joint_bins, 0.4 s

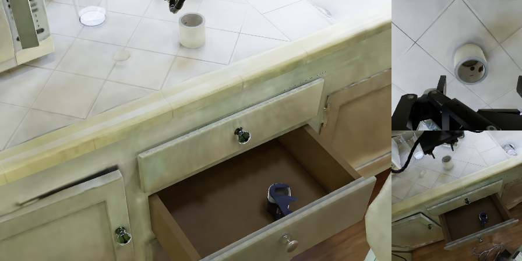R joints -23 16 -8 -114 5 141 -7, 560 -323 105, 15 -7 -99, 44 90 0, 88. Camera 40 468 757, 37 -57 -73, -84 -55 0

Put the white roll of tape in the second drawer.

129 128 127 128 128 128 128 254
